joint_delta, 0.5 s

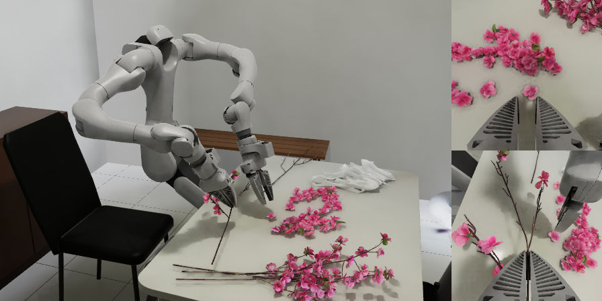R joints -116 -68 19 -110 1 5 60, 423 -308 80, 33 46 -83, 92 4 39, 5. L joints -2 -7 112 -73 -146 16 55, 522 -211 70, 40 -16 -90, -37 -93 0, 34. Camera 908 -1736 831, -32 88 -34, 94 34 0

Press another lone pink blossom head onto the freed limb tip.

R493503507501500504502499 L497456517561460489498501
